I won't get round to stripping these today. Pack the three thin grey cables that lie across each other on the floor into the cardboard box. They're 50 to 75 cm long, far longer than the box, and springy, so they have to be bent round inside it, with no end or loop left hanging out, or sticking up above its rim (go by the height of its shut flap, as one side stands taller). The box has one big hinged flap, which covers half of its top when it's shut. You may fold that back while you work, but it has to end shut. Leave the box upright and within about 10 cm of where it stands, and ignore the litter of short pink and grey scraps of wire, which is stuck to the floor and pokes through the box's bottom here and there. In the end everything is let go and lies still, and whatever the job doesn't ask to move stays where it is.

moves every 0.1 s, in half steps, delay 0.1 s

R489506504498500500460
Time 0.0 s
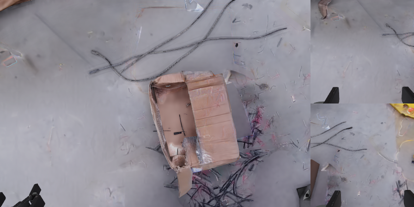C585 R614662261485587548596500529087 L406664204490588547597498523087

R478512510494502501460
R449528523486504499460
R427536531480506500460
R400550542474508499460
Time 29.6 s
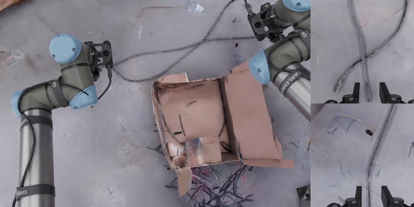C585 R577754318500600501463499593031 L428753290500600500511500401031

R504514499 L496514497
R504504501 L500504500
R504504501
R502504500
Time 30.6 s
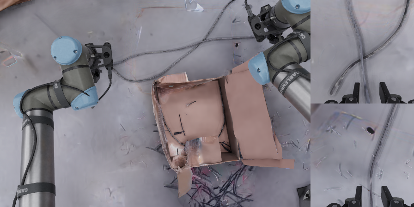C585 R577756317500600500464500593031 L428755290501600500511500401031

R500534502500504500500 L503534507500484500500
R500546500 L502544509500480502500
R500542500500506500500 L503542507500484500500
R500534500 L504534503500490500500
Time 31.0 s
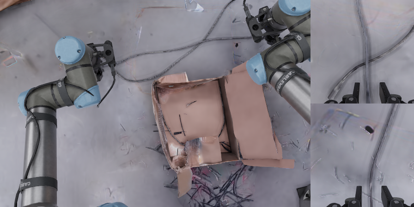C585 R577762318500600500466500594031 L428762291500600500521500402031

R500518500 L502518500
R500512498 L500514498
R500504498 L500506498
L500504498
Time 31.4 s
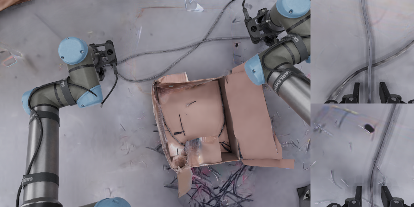C585 R577765318500600500467500594031 L429765292500600500523500403031

hold
hold
R500502500
R500504500
R500504500
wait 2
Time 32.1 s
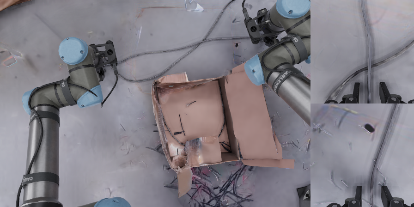C585 R577765318500600500467500594031 L429765291500600500523500403031

hold
R500502500500500500471 L500500500500500500471
R500502500500500500471 L500500500500500500471
R500500500500500500472 L500500500500500500472
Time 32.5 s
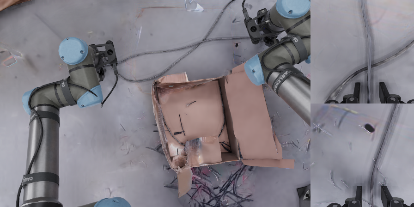C585 R577765318500600500467500594015 L429765291500600500523500403013

R500500500500500500487 L500500500500500500488
hold
hold
R500488500 L500490502
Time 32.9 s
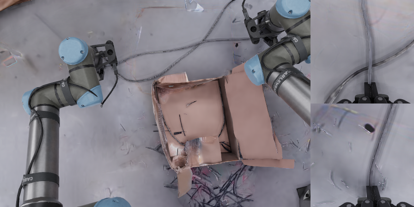C585 R577765318500600500467500594003 L429765291500600500523500403004

R498478502500498500490 L502478502500502500496
R495446507500496500497 L502446509500506500496
R489422512500492500497 L503420515502508500496
R487394516500490500497 L506394520502510500496
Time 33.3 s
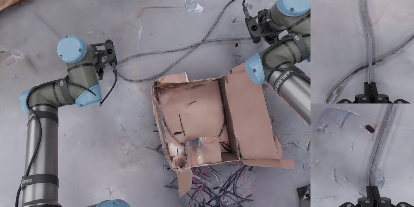C585 R577759318500600500465500594003 L429758292500600499520499402004

R485384515502490500497 L506384520502512500496
R484374517502490500497 L508376522502512500496
R485376515502490500497 L508376522502512500496
R481374517502486500497 L512374523502514500496
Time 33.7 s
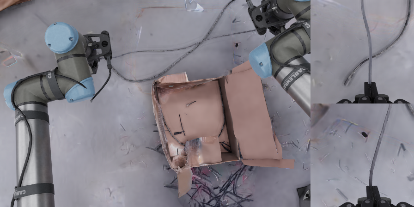C585 R574738321500600499459501591003 L430738295500600500513500401004

R477374516504484503497 L516372523502518500496
R466370518506478503497 L527370528506524499496
R457368520507472505497 L536368533508530500496
R443364522511464504497 L550364538513540498496
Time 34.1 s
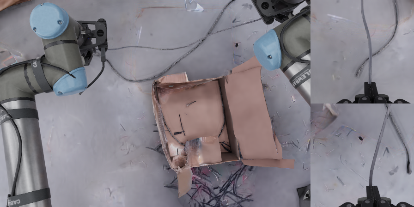C585 R569716324499600502448498585003 L434715300501600502499502400004

R437362522513460507497 L557362542514546501496
R431360519515456505497 L563366543516548501496
R431360521515456505497 L563362545516548501496
R432370513518454503497 L564372537518548501496
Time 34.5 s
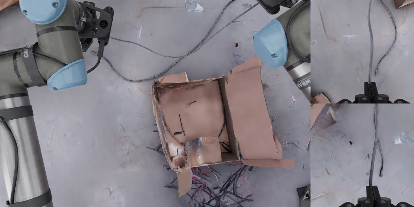C585 R557691328494599509428489568003 L445691308502599511471511405004

R433380508518454503497 L566380529518550503496
R437408476522450502497 L572410498521556506496
R440426452526446503497 L576426476525562507496
R447464414530440502497 L581464440531568510496
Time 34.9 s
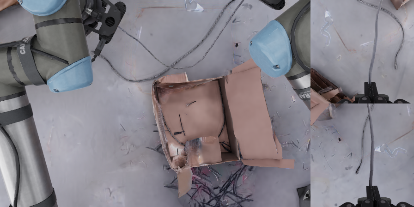C585 R546674325488597519411481541003 L457674309505598521440520423004

R450478399532436502497 L584476425534570513496
R451492383537434499497 L587492409535572517496
R451492385539434497497 L587490409535570519496
R451498383542436494497 L587496409536570523496
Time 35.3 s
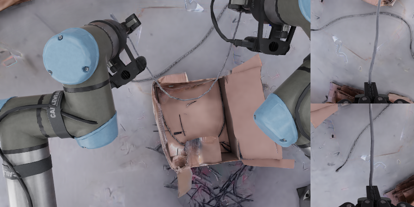C585 R536672306477592533403477497003 L473671294509592539411525461004

R451500385542438494497 L585498408538568524496
R451510383545442490497 L585510408539566528496
R453516385545444488497 L585516408539562530496
R459526396541452488497 L577524417537554532496
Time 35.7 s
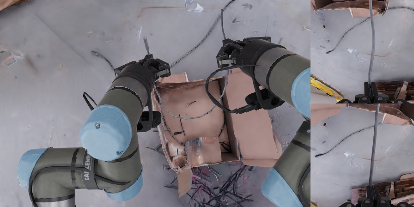C585 R528674285467582546411489457003 L488674277514582555401513506004

R463526409537456489497 L567524427533548529496
R474522436528470491497 L546520450522532521496
R482512456520480494497 L531512465516522513496
R493504482509492498497 L513502486507508505496
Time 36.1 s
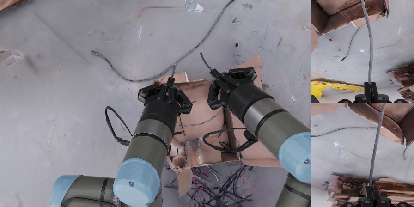C585 R522678272462575554422504438003 L498678267517575564405496530004

R498500491 L505498493506504503496
L502496500
L502496500
hold
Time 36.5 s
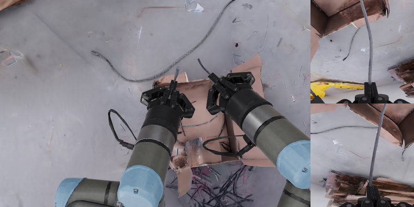C585 R522678271461575554423505436003 L498678266517574565405494531004

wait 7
R500512500 L500512500
R500526500 L498524500498502502496
R500556500501498496497 L498556498497502504496
R498580500501496494497 L498578498495504505496
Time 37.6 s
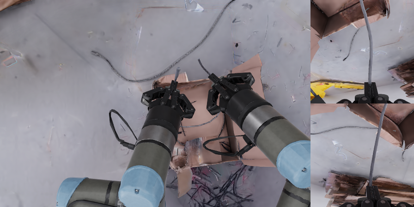C585 R522682271461574554423506436003 L498681266517575564406494532004

R498598498501496494497 L500596498495504507496
R500602498499496494497 L500598498495504507496
R502598492496492487497 L503596493489508512496
R504594489495490483497 L504594489485510515496
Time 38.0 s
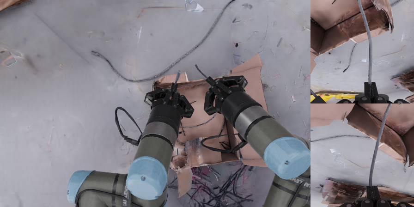C585 R522700270463576553426509434003 L498698266515577562407490535004

R507588483492486476497 L505584483475516524496
R510586480489482471497 L506580481471518525496
R509582475486478469497 L508574477466522528496
R509578475486480469497 L508576477464522526496
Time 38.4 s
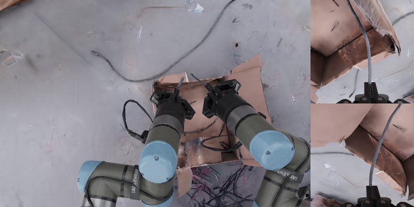C585 R524715266471585544436517425003 L500713262508588546413483547004

R509578475483480470497 L509574475465524524496
R509578475483478470497 L507574477465524522496
R507576475483478472497 L508572477465524522496
R507576477485478475497 L507570477464524519496
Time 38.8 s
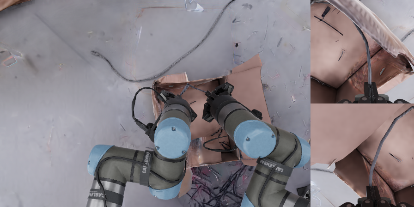C585 R525729261482593532450519416003 L501726258500597525424483563004

R504568480488480479497 L504564478468522516496
R501562484489480484497 L500558480471520511496
R495552485492480488497 L497552483478518510496
R492550486494480491497 L495550483478518508496
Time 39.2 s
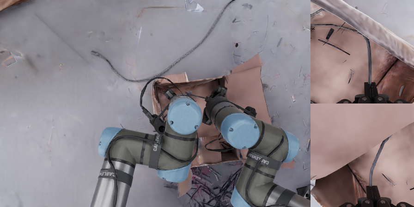C585 R525741258490597523463518409003 L501736254493600507435490575004

R492548488495480493497 L493550482478518506496
R494552487494482491497 L493548482479518504496
R493550484494482491497 L493546484479516504496
R493548484493482493497 L495544485479516504496
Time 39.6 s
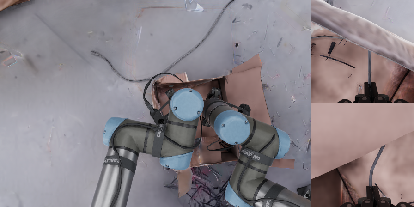C585 R524749255492598519475516404003 L500745251490599496444498583004

R492534488495486495497 L496534489483512503496
R497526493497490495497 L498526491489510502496
R500514498 L499512496496504501496
R498506500 L498506498
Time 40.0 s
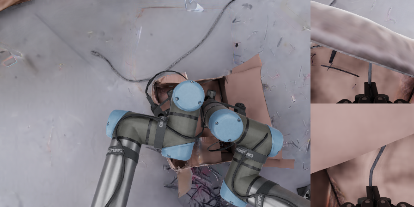C585 R524754254494598516483515403003 L500750249488599489449504586004

hold
hold
hold
R500502500500500500524 L500502498500500500523
R500500500500500500524 L500502500500500500523
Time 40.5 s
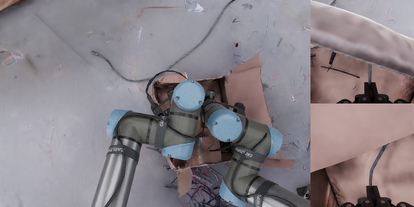C585 R523755254494598516483515403003 L500750249488599488449504586004

R500500500500500500524 L500502500500500500523
R500500500500500500512 L500500500500500500511
hold
hold
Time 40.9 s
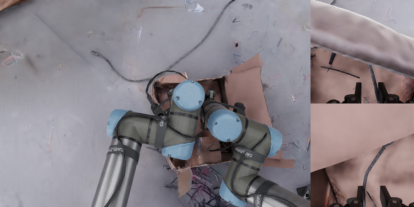C585 R523755254494598516483515403027 L500750249488599488449504586027

hold
R500490500 L500486500
R500478500 L500474500
R500448500 L500442500
R498426500 L500420500
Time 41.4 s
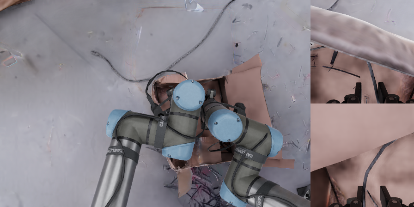C585 R524751254494599516483515403027 L500746249488599488449504586027

R498400500 L500388502
R500390500 L500376502
R502386509500504502500 L495374505500496500500
R503392515498510502500 L490384508502492500500
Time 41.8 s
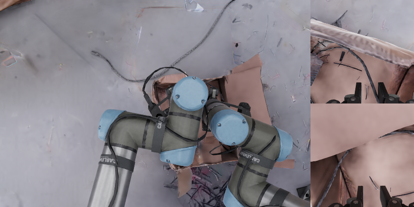C585 R523733254494598516483515403027 L500725249488599488449504586027

R510410543495526503500 L472410521504478501500
R515424562495540505500 L457430530508468502500
R525446592492560509500 L434460544508452502500
R529458605490570508500 L425476553510444502500
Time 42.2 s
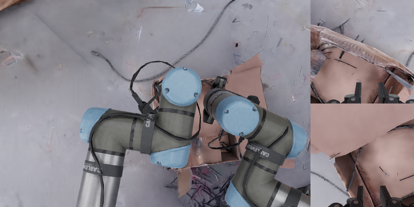C585 R525718264494599515461511408027 L493711254489599489434501575027

R532466618488576508500 L417488559510436502500
R530466618491576506500 L417492561512436502500
R530474618491576506500 L417494559510436500500
R530478618491578506500 L417498559510438500500
